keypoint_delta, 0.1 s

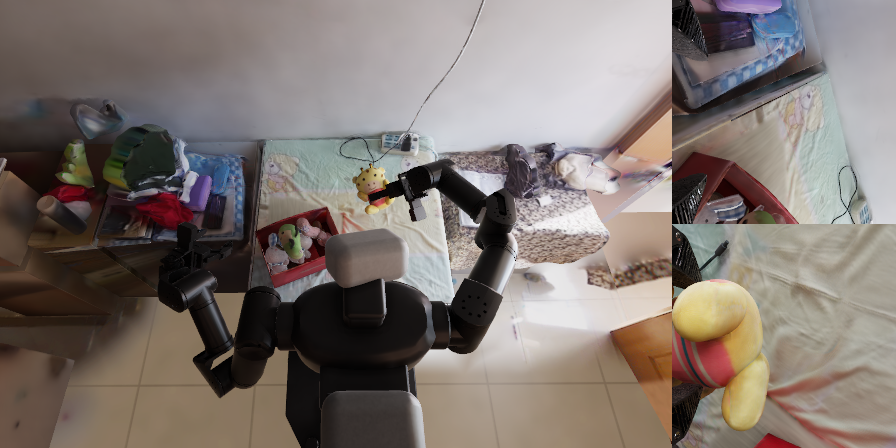R 151 1262 775, -44 85 30, -84 -27 -47, 76. L -401 1160 561, 29 59 76, 92 3 -38, 92. Camera 1382, -1 89 46, 100 1 0

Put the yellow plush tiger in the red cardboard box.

R432472492443473497513485539
